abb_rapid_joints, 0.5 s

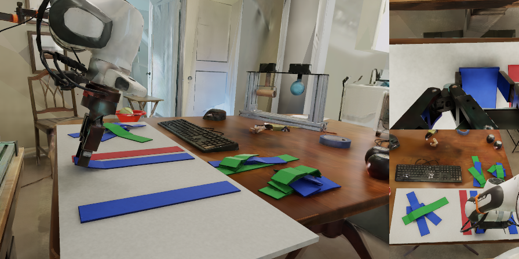R joints 25 -3 -36 -168 -11 149 -1, 241 -46 45, -31 0 -95, 0 100 0, 49. Camera 199 -654 249, 46 86 -22, 89 -46 5
MoveAbsJ [24.7,-2.8,-36.2,-168.3,-10.8,148.6,-1.2], vmax, fine, tool0;
g_MoveTo 49.0;

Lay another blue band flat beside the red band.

MoveAbsJ [24.6,-2.9,-36.0,-168.3,-11.6,148.4,-0.3], vmax, fine, tool0;
g_MoveTo 64.0;
